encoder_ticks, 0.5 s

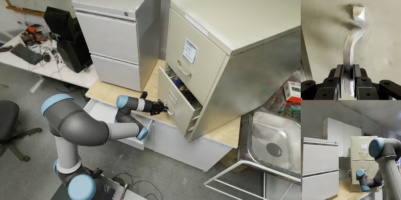R joints -198 -69 123 -201 -127 -78, 572 -199 226, 45 -78 -43, 36 -28 89, 12. Camera 24 -355 1105, 53 25 -81, 42 -91 -1
-201,1266,3442,-240,599,1157,12

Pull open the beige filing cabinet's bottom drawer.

-88,1114,3652,-238,505,1244,0
